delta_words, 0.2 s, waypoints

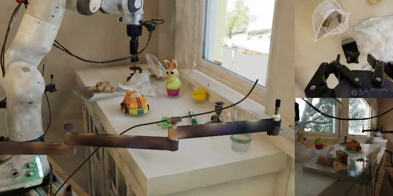R -61 404 1681, 0 100 0, -6 0 -100, 75. Camera 515, 0 33 94, 100 0 0

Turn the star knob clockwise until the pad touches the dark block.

R right 2 up 1 away 1 tipaway 0 open 1
